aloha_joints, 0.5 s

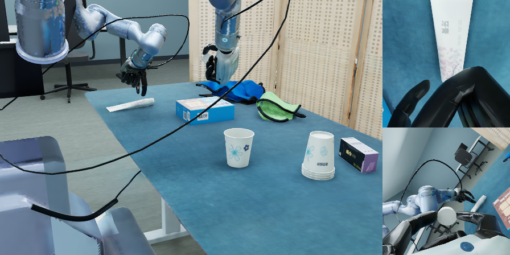R joints 98 -72 -37 -71 -110 43 179, 433 1 230, -16 98 9, 52 16 -84, 26, tips 3 99 110, -8 123 142, -19 81 100, -37 87 96, -48 85 69. L joints -54 -120 -71 -56 0 116 58, 335 379 52, 27 0 -96, -9 100 -2, 46, tips 2 92 120, 15 130 145, 23 81 93, 34 84 74, 48 88 61. Camera -38 -1046 403, 36 88 -31, 93 -37 0
[-0.943, -2.090, -1.241, -0.981, -0.002, 2.020, 1.021, 0.48, 0.002, 0.092, 0.120, 0.015, 0.130, 0.145, 0.023, 0.081, 0.093, 0.034, 0.084, 0.074, 0.048, 0.088, 0.061, 1.706, -1.265, -0.640, -1.240, -1.926, 0.750, 3.131, 0.27, 0.003, 0.099, 0.110, -0.008, 0.123, 0.142, -0.019, 0.081, 0.100, -0.037, 0.087, 0.096, -0.048, 0.085, 0.069]

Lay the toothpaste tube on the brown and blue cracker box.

[-0.994, -2.092, -1.250, -0.857, -0.029, 1.976, 1.018, 0.55, 0.002, 0.092, 0.120, 0.016, 0.129, 0.145, 0.023, 0.081, 0.093, 0.034, 0.084, 0.074, 0.048, 0.088, 0.061, 1.706, -1.265, -0.640, -1.240, -1.926, 0.750, 3.131, 0.21, 0.003, 0.099, 0.110, -0.008, 0.123, 0.142, -0.019, 0.081, 0.100, -0.037, 0.087, 0.096, -0.048, 0.085, 0.069]
